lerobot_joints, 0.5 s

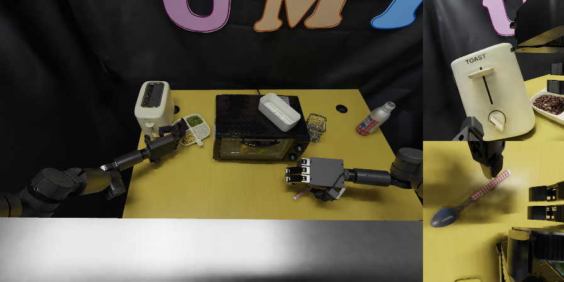R joints -87 62 -109 60 119 -73 45, 337 -353 73, 2 -1 -100, -65 -76 -1, 57, tips -59 -59 142, -74 -124 140, -49 -141 138, -6 -90 64. L joints -113 -91 -141 2 -67 -62 76, 582 236 86, 83 54 -16, 56 -81 17, 128, tips -62 48 147, -94 191 126, -73 218 119, -11 105 32. Torso joints 143. Base. Camera 61 0 824, 53 1 -85, 1 -100 0
{"right_j1.pos": -86.6, "right_j2.pos": 61.8, "right_j3.pos": -109.1, "right_j4.pos": 60.0, "right_j5.pos": 119.2, "right_j6.pos": -73.0, "right_j7.pos": 45.4, "right_grip.pos": 46, "right_thumb_x.pos": -59.0, "right_thumb_y.pos": -58.6, "right_thumb_z.pos": 141.7, "right_index_x.pos": -73.7, "right_index_y.pos": -123.9, "right_index_z.pos": 140.4, "right_middle_x.pos": -49.2, "right_middle_y.pos": -141.3, "right_middle_z.pos": 138.3, "right_ring_x.pos": -5.6, "right_ring_y.pos": -89.8, "right_ring_z.pos": 63.6, "left_j1.pos": -112.6, "left_j2.pos": -90.7, "left_j3.pos": -141.4, "left_j4.pos": 1.6, "left_j5.pos": -67.3, "left_j6.pos": -62.0, "left_j7.pos": 75.6, "left_grip.pos": 99, "left_thumb_x.pos": -62.4, "left_thumb_y.pos": 48.1, "left_thumb_z.pos": 146.6, "left_index_x.pos": -94.5, "left_index_y.pos": 191.3, "left_index_z.pos": 126.2, "left_middle_x.pos": -73.4, "left_middle_y.pos": 218.4, "left_middle_z.pos": 119.3, "left_ring_x.pos": -11.2, "left_ring_y.pos": 105.0, "left_ring_z.pos": 32.2, "t1.pos": 142.6, "forward.pos": 0.0, "left.pos": 0.0, "turn_left.pos": 0.0}

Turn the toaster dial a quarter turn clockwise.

{"right_j1.pos": -88.3, "right_j2.pos": 59.7, "right_j3.pos": -109.1, "right_j4.pos": 64.9, "right_j5.pos": 120.1, "right_j6.pos": -71.5, "right_j7.pos": 47.8, "right_grip.pos": 49, "right_thumb_x.pos": -59.1, "right_thumb_y.pos": -59.3, "right_thumb_z.pos": 141.2, "right_index_x.pos": -73.6, "right_index_y.pos": -123.8, "right_index_z.pos": 140.3, "right_middle_x.pos": -49.1, "right_middle_y.pos": -141.1, "right_middle_z.pos": 138.2, "right_ring_x.pos": -5.6, "right_ring_y.pos": -89.9, "right_ring_z.pos": 63.8, "left_j1.pos": -113.5, "left_j2.pos": -92.2, "left_j3.pos": -146.7, "left_j4.pos": 1.1, "left_j5.pos": -63.5, "left_j6.pos": -59.9, "left_j7.pos": 76.5, "left_grip.pos": 99, "left_thumb_x.pos": -62.4, "left_thumb_y.pos": 48.1, "left_thumb_z.pos": 146.6, "left_index_x.pos": -94.7, "left_index_y.pos": 191.7, "left_index_z.pos": 126.1, "left_middle_x.pos": -73.6, "left_middle_y.pos": 218.7, "left_middle_z.pos": 119.2, "left_ring_x.pos": -11.2, "left_ring_y.pos": 105.0, "left_ring_z.pos": 32.3, "t1.pos": 125.3, "forward.pos": 0.0, "left.pos": 0.0, "turn_left.pos": 0.0}
